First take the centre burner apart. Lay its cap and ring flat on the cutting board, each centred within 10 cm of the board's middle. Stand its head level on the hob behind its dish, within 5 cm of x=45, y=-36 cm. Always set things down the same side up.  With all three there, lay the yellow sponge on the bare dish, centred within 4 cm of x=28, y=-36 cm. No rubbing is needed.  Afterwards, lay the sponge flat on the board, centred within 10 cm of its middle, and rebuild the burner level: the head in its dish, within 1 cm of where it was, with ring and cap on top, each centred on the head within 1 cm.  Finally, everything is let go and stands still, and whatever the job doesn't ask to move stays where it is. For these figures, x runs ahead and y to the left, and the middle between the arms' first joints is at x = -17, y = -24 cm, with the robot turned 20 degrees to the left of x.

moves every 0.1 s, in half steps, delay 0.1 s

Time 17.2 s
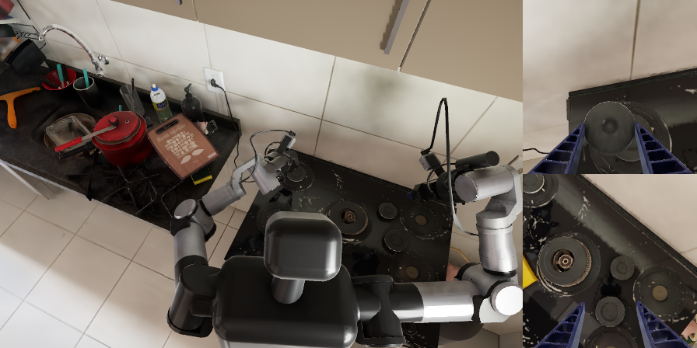C557 R626726376484586548595500532052e640701295 L526757442536556575589505454052e450733355

L279480588498430496490e467504490
L292490545497434494490e473504491
L233484531499416492490e467504488
L197488509499408494490e457504485
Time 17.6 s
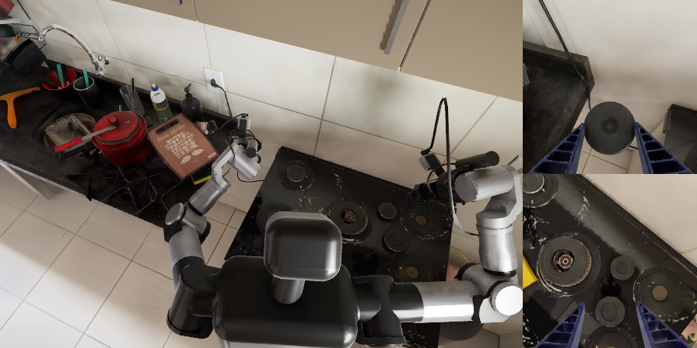C557 R626726376484586548595500532052e640701295 L470751458488555583599500514052e444733353

L281498482499430494490e471504489
L373502480498460496490e483502492
L451504489498484498490e492502497
L489506495
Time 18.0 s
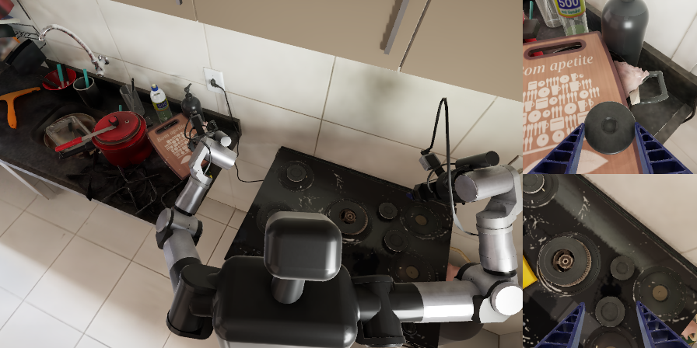C557 R626726376484586548595500532052e640701295 L441750455464556575589497545052e438734351

L496506498
L496506498
L496506498
L498504498
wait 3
L500522504
L501542508
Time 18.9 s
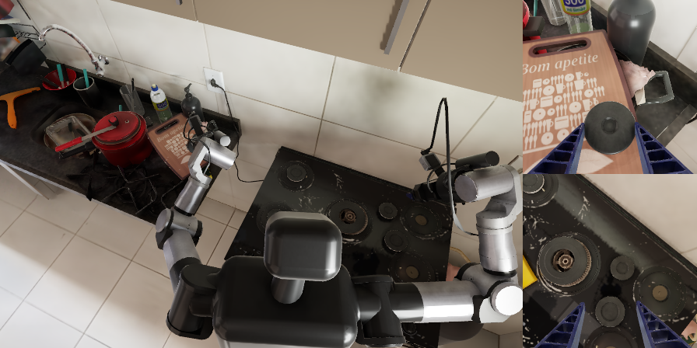C557 R626726376484586548595500532052e640701295 L440751455463556574589497546052e438734351

L504546504
L502534502500502500490
L502524502
L502520502
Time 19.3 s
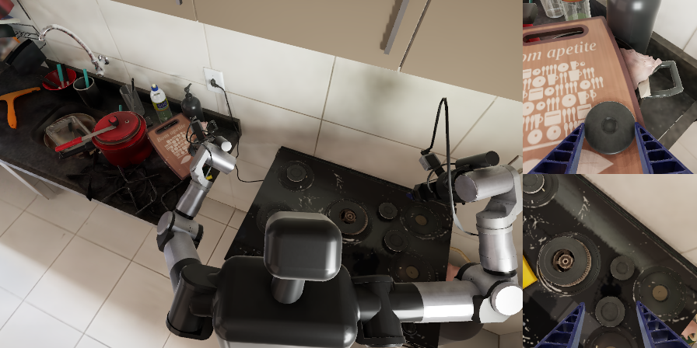C557 R626726376484586548595500532052e640701295 L440759456463556574589498546052e439737349

L504510502500502500514
L502502500500502500513
L502500500500502500510
hold
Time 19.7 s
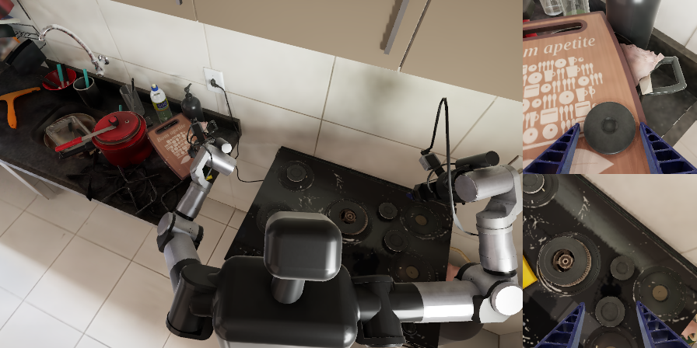C557 R626726376484586548595500532052e640701295 L440760456464556575589498545063e439737349

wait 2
L502480500500500500496
L500458500
L500438502502500498484
L500434502502500498486
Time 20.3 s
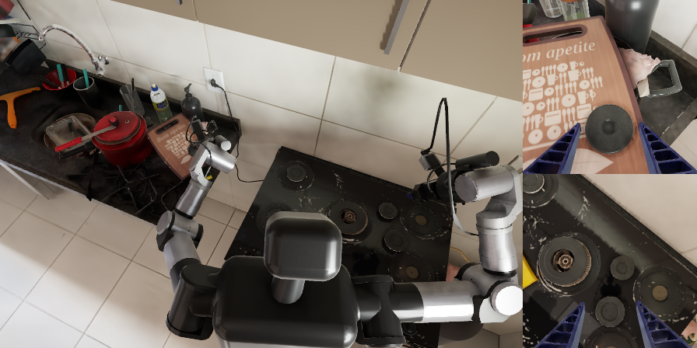C557 R626726376484586548595500532052e640701295 L440754456464557574589498545055e438735350

L500458502502500500492
L502482502
hold
hold
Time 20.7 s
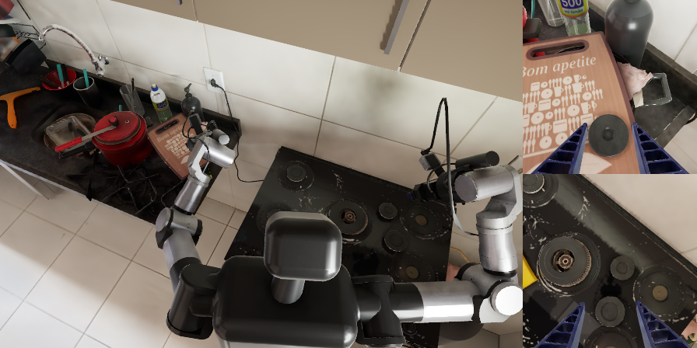C557 R626726376484586548595500532052e640701295 L440749456464556575589497545047e439733352

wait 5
L517498506500506500500e504498502
L571500516500522502500e511496507
L644504526502544504500e521494510
L711508523503564506500e531492513
L763512503505578509500e538490516
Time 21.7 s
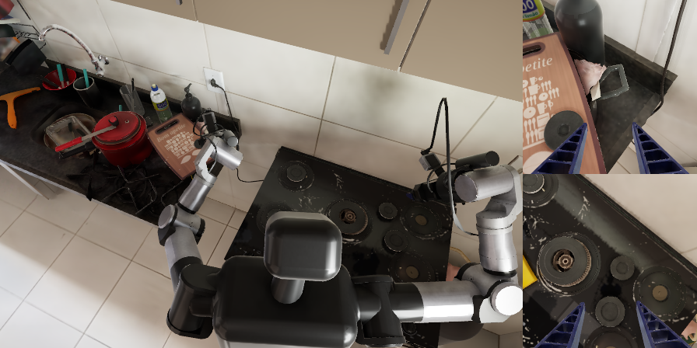C557 R626726376484586548595500532052e640701295 L467750460486555582598500517047e443731354

L797522467503588508500e544486517
L812536424501594506500e548486517
L803546383501594506500e549484515
L775558345499590506500e549482513
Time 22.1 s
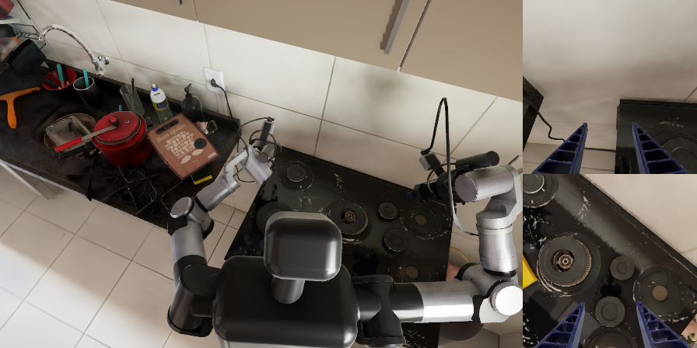C557 R626726376484586548595500532052e640701295 L530757446538554575588504453047e451729357

L733564325496584504500e545482511
L687566317494574501500e541484509
L638562330494562501500e536486506
L597556352494550501500e530488505
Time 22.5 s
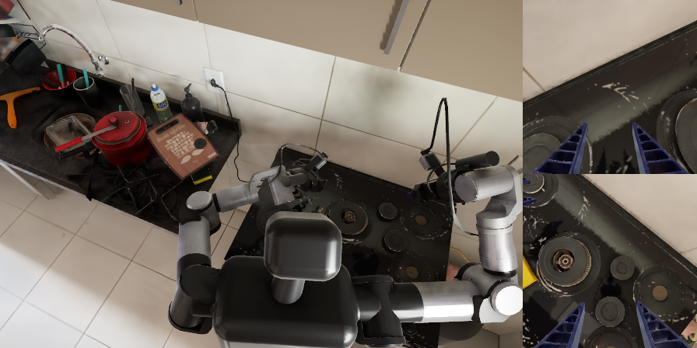C557 R626726376484586548595500532052e640701295 L571770409570557542550502414047e460726359

L560542392496534502500e522490502
L531526435498520502500e514494502
L511508475498508500500e506496501
L502500496
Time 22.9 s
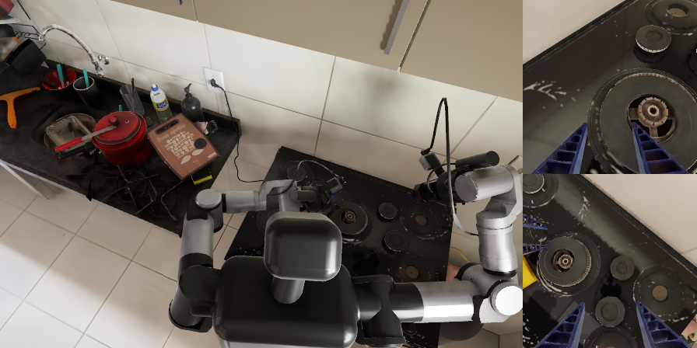C557 R626726376484586548595500532052e640701295 L579776394576559529536500407047e463724359

hold
hold
hold
L515522508
L531544513
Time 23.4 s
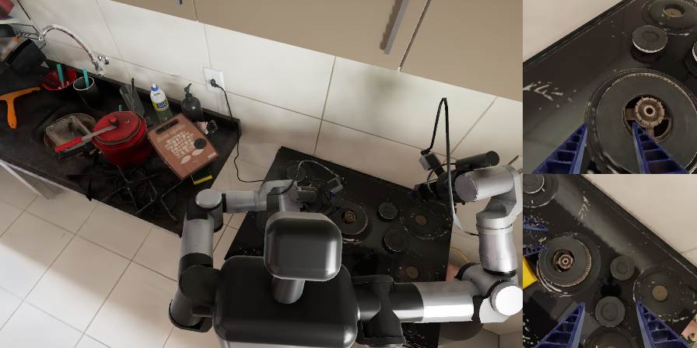C557 R626726376484586548595500532052e640701295 L580777395576558529535500406047e465725359

L525552507
L511546507
L504534504
L502524500
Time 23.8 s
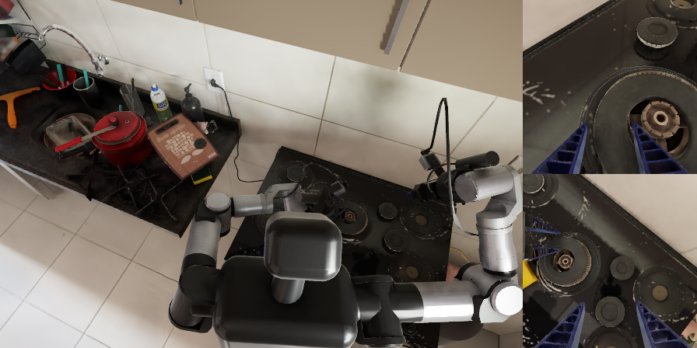C557 R626726376484586548595500532052e640701295 L584786396576558528535500406047e469728357

L500512500
L500504498
hold
hold
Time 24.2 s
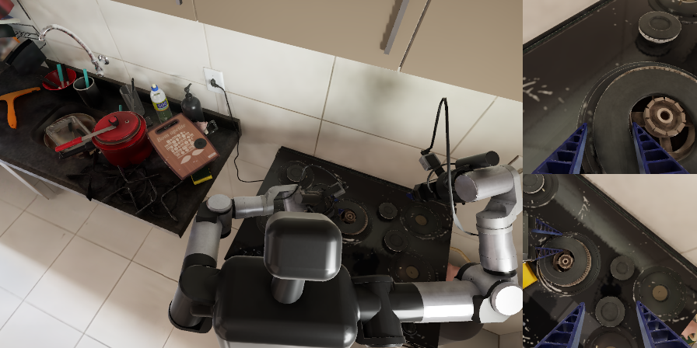C557 R626726376484586548595500532052e640701295 L584787396576559529535500406047e470729357

hold
L500502498500500500477
L500502498500500500477
L502500498500500500487
L500500498500500500488
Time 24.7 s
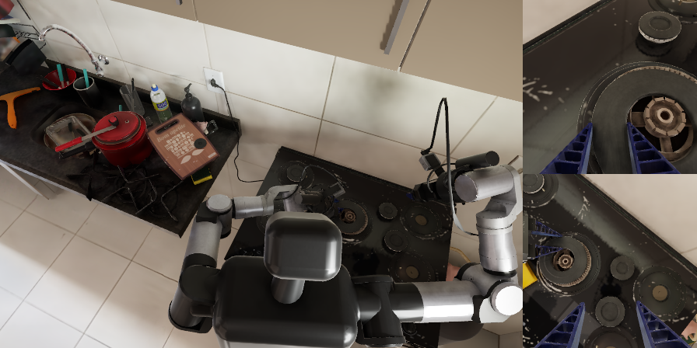C557 R626726376484586548595500532052e640701295 L584787396576558529535500406037e470729357

L500500500500500500488
L500500500500500500488
L500482502
L500462502
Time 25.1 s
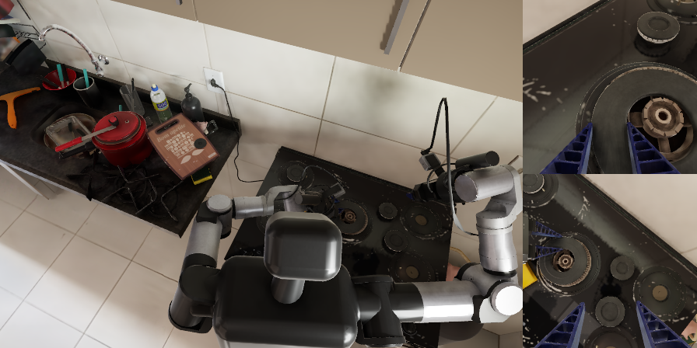C557 R626726376484586548595500532052e640701295 L584787395576559528535500406037e470728357

L502442502
L504436502
L504436502
L502436502
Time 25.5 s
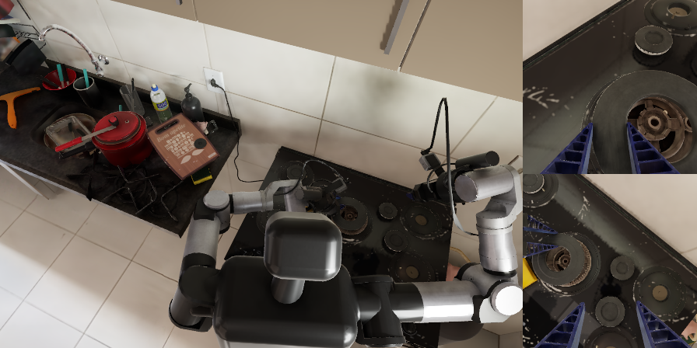C557 R626726376484586548595500532052e640701295 L583777395575559528535500406036e469724359

L502458500
L504480500
L502496500
L502496502
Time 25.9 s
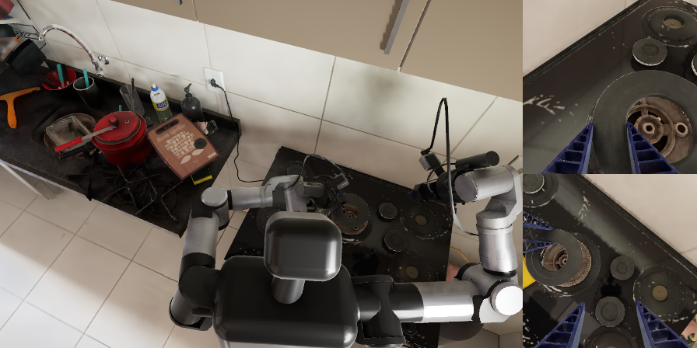C557 R626726376484586548595500532052e640701295 L584771395576559529535500406036e468721360

L502496502
L502496502
L502496502
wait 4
L497494508e498500500
L489482529502492498490e494502499
L475466562504482496490e486506500
L456454592507476495490e478508500
L434440620509468491490e472512499
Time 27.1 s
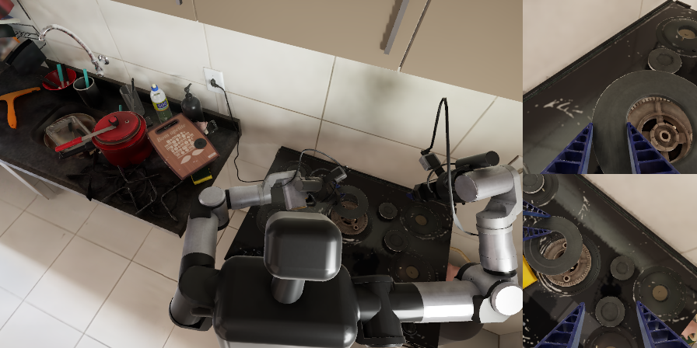C557 R626726376484586548595500532052e640701295 L580764406574555538544502410036e466722360

L404434642509460491490e464514498
L372432657507452491490e462516496
L335432665507444493490e458518493
L297440663505438492490e455518491
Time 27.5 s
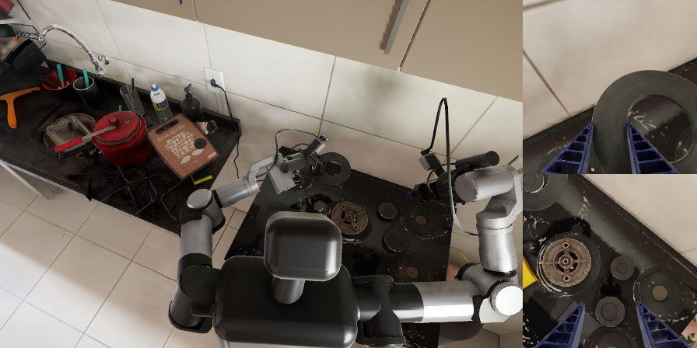C557 R626726376484586548595500532052e640701295 L555750438560548564571505430036e458725359

L264450651503434492490e451518489
L230464633499430494490e449518486
L207478602497428494490e447518484
L192490571495426493490e448518482
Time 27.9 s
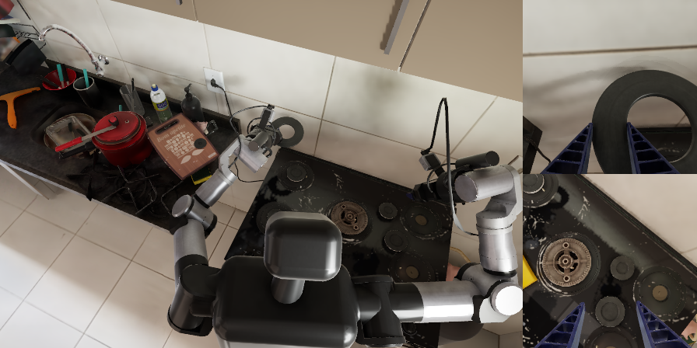C557 R626726376484586548595500532052e640701295 L501741466524544586596502472036e449728356

L192504534491428495490e450516480
L206514502489432495490e454512481
L227522476489436493490e456512479
L255526455491442493490e460512479
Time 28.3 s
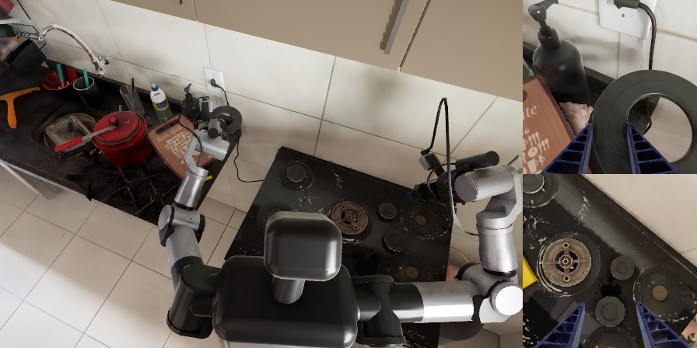C557 R626726376484586548595500532052e640701295 L441742469482550585598498521036e439731353

L293526443491450495490e464510480
L335524442491458495490e472506485
L385518451492470497490e481504488
L433512468496482498490e489502493
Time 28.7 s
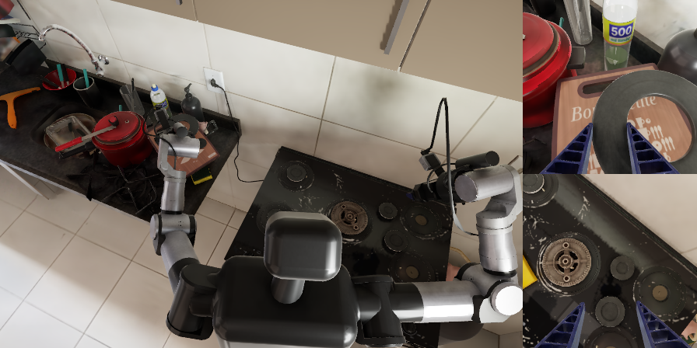C557 R626726376484586548595500532052e640701295 L406747458460556573587497550036e433733349

L473506487498492500490e494502497
L491502495
L496500498
hold
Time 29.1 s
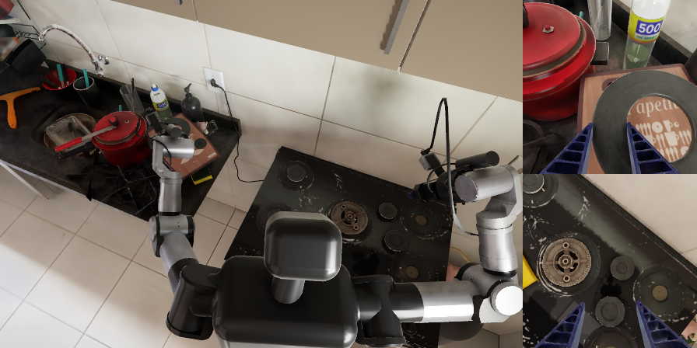C557 R626726376484586548595500532052e640701295 L402748456458557571585497553036e433732349

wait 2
L488512515
L481524530
L478536532
L481540530
L488540519
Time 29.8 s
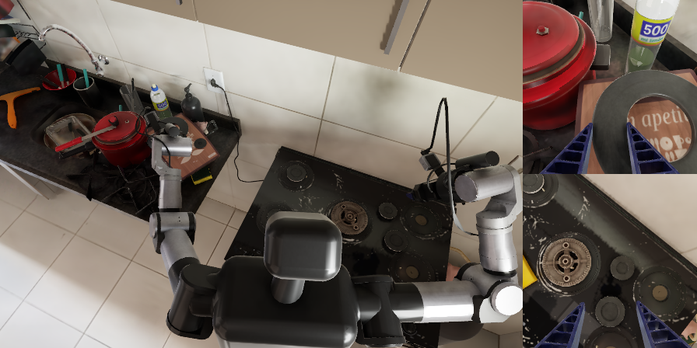C557 R626726376484586548595500532052e640701295 L398753462457556571585497553036e434730351

L497538508
L502530504
L502526500
L502514500500502500514
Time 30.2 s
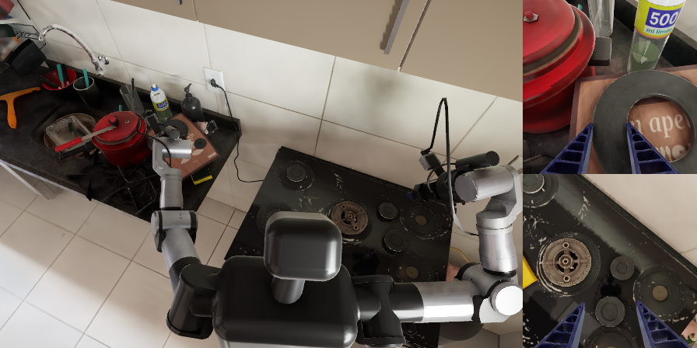C557 R626726376484586548595500532052e640701295 L397759464457556571585497553036e435730351

L502506500500502500512
L502504500500500500509
L502504500
L502504500
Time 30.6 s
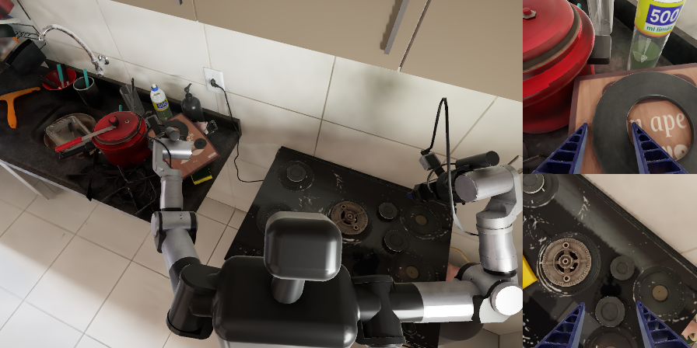C557 R626726376484586548595500532052e640701295 L397759464457556571585497553047e435730351

L504506498
L507480495498500500517
L509454489498500500517
L512432483502500500540
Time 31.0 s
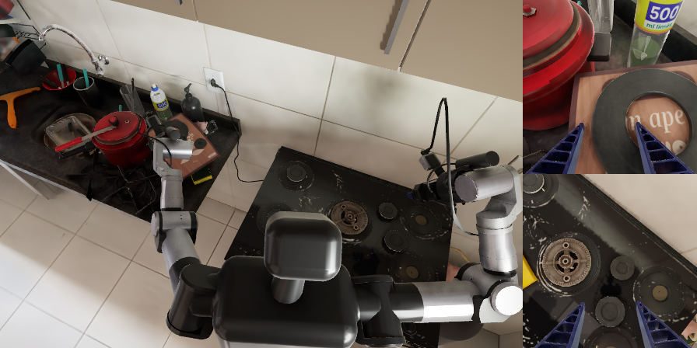C557 R626726376484586548595500532052e640701295 L399756462458557570585498553062e434730351

L513432475502500500538
L508460483502500500524
L500484496502500500506
L496502498
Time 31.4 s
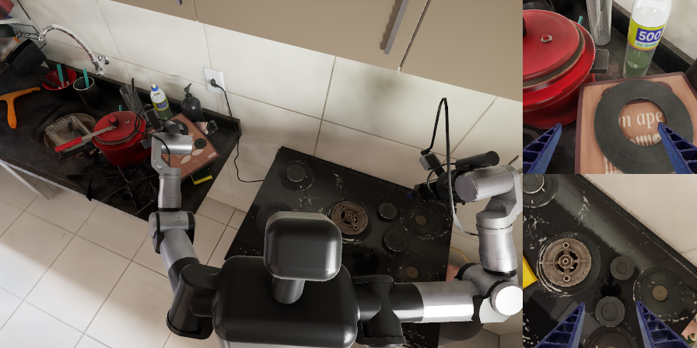C557 R626726376484586548595500532052e640701295 L401747460458556571585497552099e433730351

L496502498
L496500498
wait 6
R498518504498500498500e500506502
R491566511494498497500e499534508
R474624517490496497500e494570515
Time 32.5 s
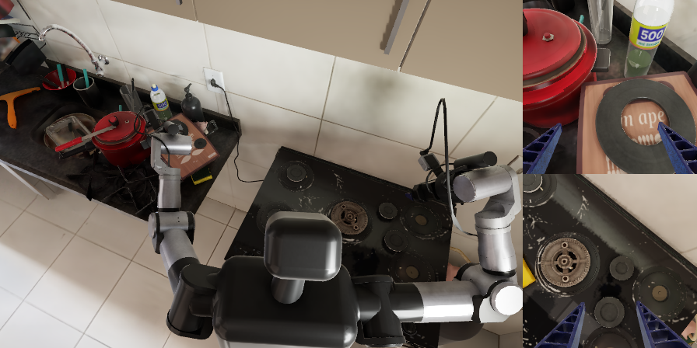C557 R625731377485587547595499532052e640706296 L400747459458556571585497553099e433730351

R443664520488490497500e487598523
R403676519490482497500e475610525
R371662516496476500500e465612524
R356628510502474502500e459600522
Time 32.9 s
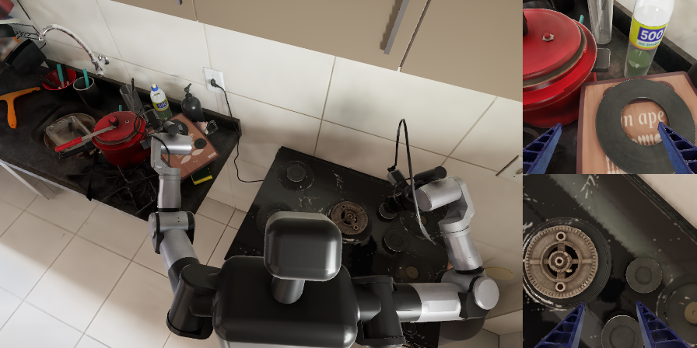C557 R609766381483590540591499541052e636724300 L400747459458556571585497553099e433730351

R367588505506476505500e462578516
R407546500506484505500e473548509
R462516500502494502500e490518503
R492502501
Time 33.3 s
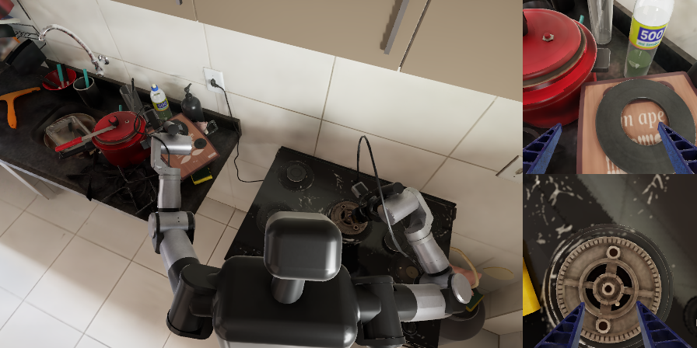C557 R590778382476588540586500551052e630737302 L400747459458556571585497553099e433730351

hold
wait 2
R497522506
R495544509
R495550506
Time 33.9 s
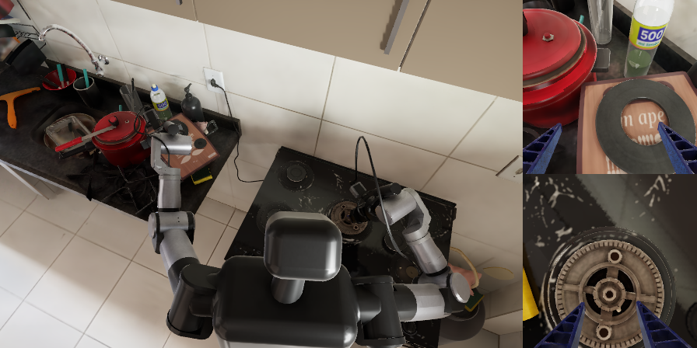C557 R589781383476588541586500551052e629738302 L400747459458556571585497553099e433730351

R498542502
R498530500
R498524498
R500512500
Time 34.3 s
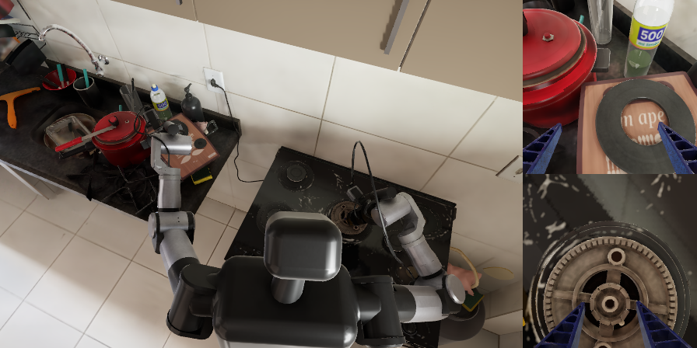C557 R589788384476588540586500551052e628741301 L400747459458556571585497553099e433730351

R500506498
R500506496
R500506496
R500506496
R500506496500500500475
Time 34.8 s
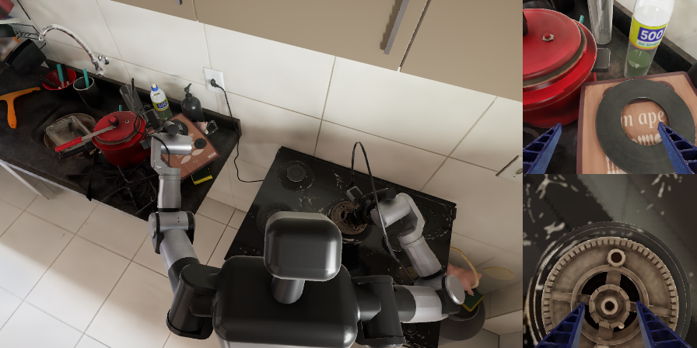C557 R589788384476588541586500551052e628741301 L400747459458556571585497553099e433730351

R500506496500500500475
R500506496498500500485e504494498
R502506496498500498489e504492500
R503506494498500498489
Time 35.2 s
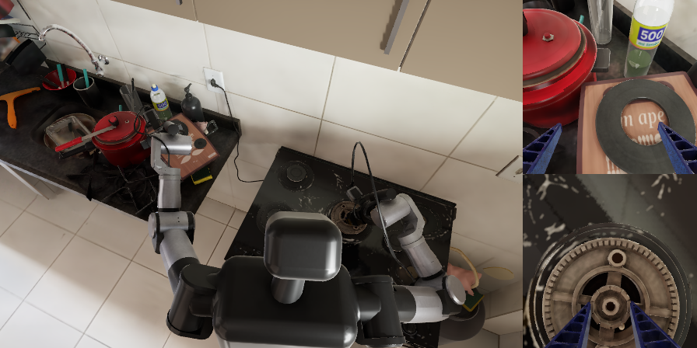C557 R589788384476588541586500551039e628740301 L400747459458556571585497553099e433730351

R503506494498500500489
R503488494
R503470494
R500452502
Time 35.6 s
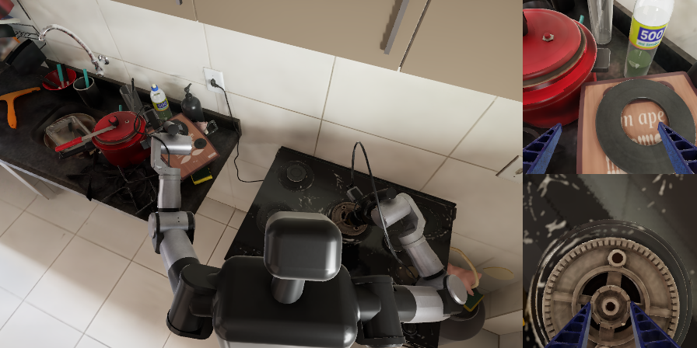C557 R589786383476589539586501551040e629739301 L400747459458556571585497553099e433730351

R499446506
R500466504
R502486504
R500496502
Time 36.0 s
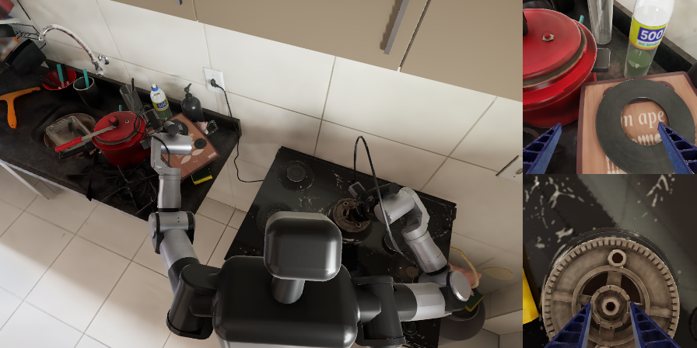C557 R589780383476588540586501551040e630736303 L400747459458556571585497553099e433730351

R500496502
R500496502
R500496502
R500496502
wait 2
R511500527500506500490
R522500553500512500490
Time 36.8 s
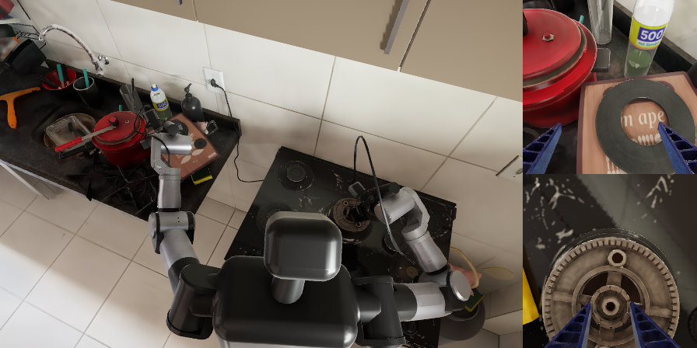C557 R590779385476588541587500550040e629736305 L400747459458556571585497553099e433730351

R527502565500514500490
R525504565500514500490
R525504565500516500490
R525504565500516500490e487484545
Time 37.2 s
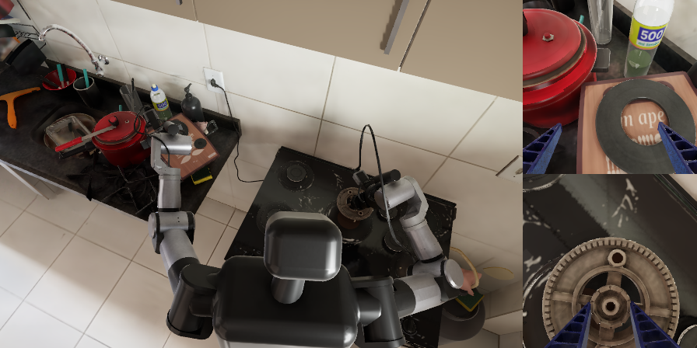C557 R596779399481588543592500540040e627735314 L400747459458556571585497553099e433730351

R525504565500514500490e485482547
R527504565498514500490
R525506565498516500490
R525506565500516500490
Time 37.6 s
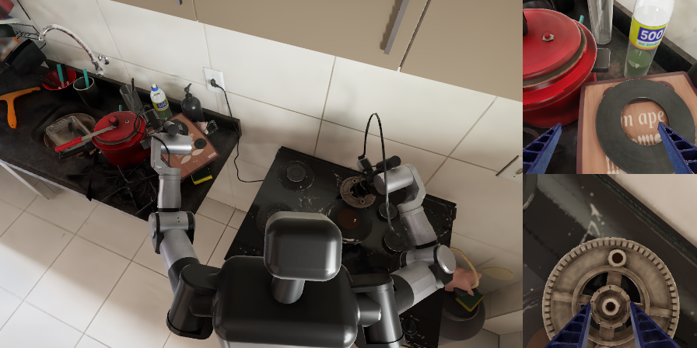C557 R601779412486588545596500529040e623732323 L400747459458556571585497553099e433730351

R522520555500512500490
R517534546500510500490
R509546525498506500490
R503548510
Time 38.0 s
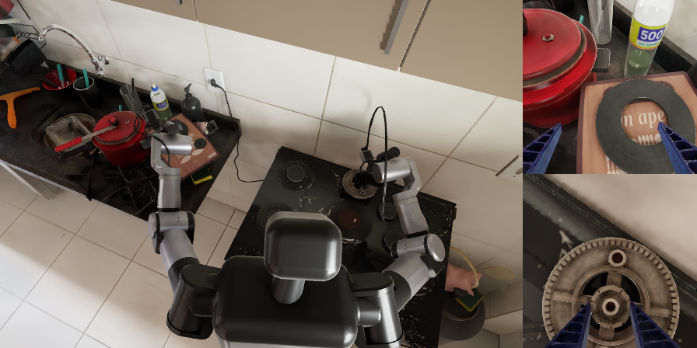C557 R605785422489588546597500522040e618732329 L400747459458556571585497553099e433730351

R502540502
R500530498
R500516498
R498510498
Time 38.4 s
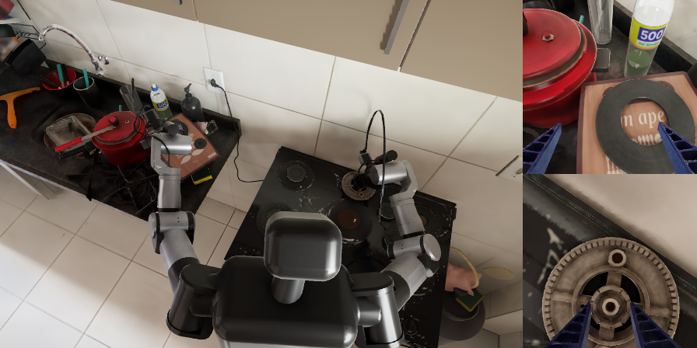C557 R605790422489588546598500522040e617734329 L400747459458556571585497553099e433730351

R500506498500500500514
R500506498500500500512
R500502498500500500508
hold
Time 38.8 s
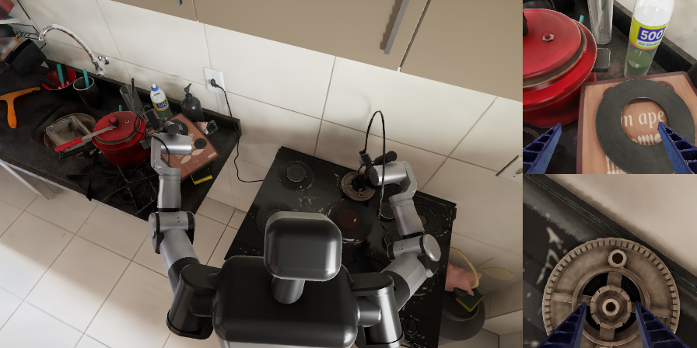C557 R605790422489588546597500522050e617734329 L400747459458556571585497553099e433730351

hold
hold
R500478500498500500514
R500456500498500500514
R500434504502500500540
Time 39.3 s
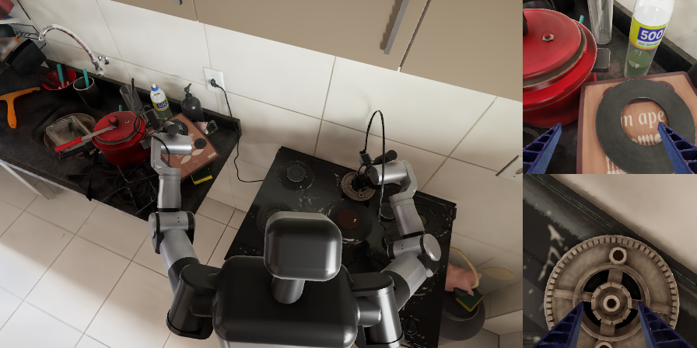C557 R605787422490589545597500522062e617733330 L400747459458556571585497553099e433730351

R500430504502500500538
R500456504502500500525
R500482504502500500507
hold
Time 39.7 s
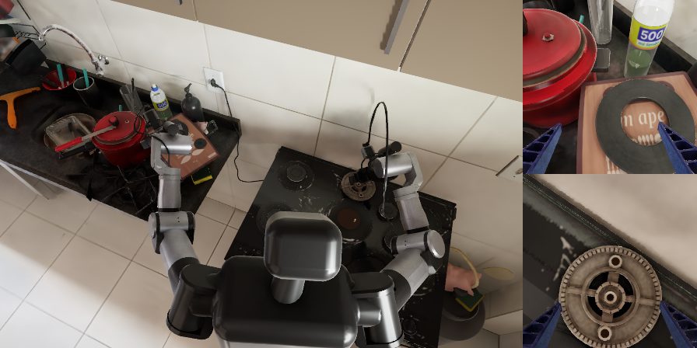C557 R605778422490588546597500522099e618729331 L400747459458556571585497553099e433730351

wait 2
R476494497500496500500e498498504
R419490483494484501500e492492513
R352488455486468498500e483486524
R310490417481454494500e476480534
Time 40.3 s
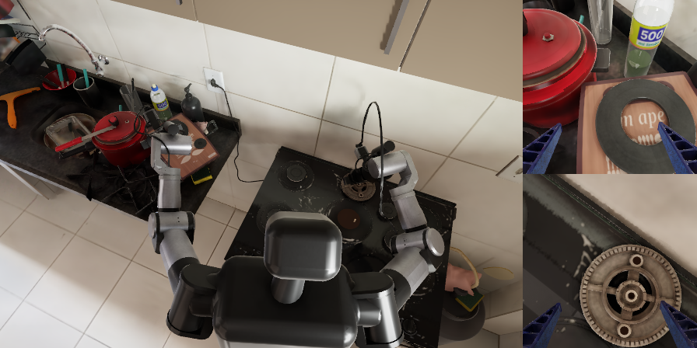C557 R590777417485591540595502532099e616727333 L400747459458556571585497553099e433730351

R303500370473444489500e472476535
R337514333468444480500e470472535
R388520317469446472500e470472533
R439522324471452467500e473474529
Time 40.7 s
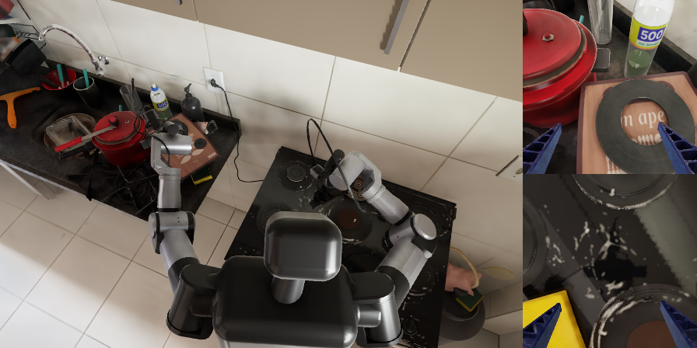C557 R557779385486598512577503564099e611723340 L400747459458556571585497553099e433730351

R477516359477462469500e477478524
R497508415486476480500e486486515
R502504468495490491500e495494506
R499502494
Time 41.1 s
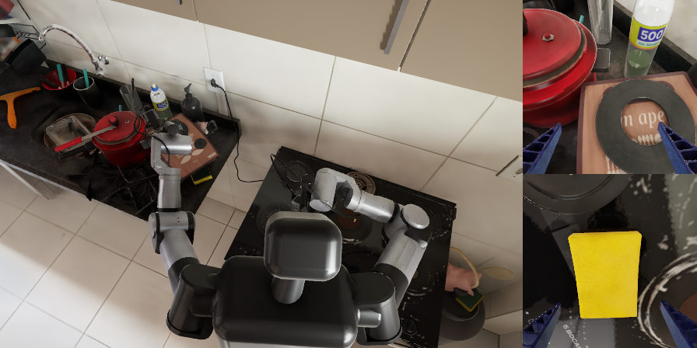C557 R554781366500600500565500576099e608720343 L400747459458556571585497553099e433730351

hold
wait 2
R498522500
R496544500
R496552496e506498497
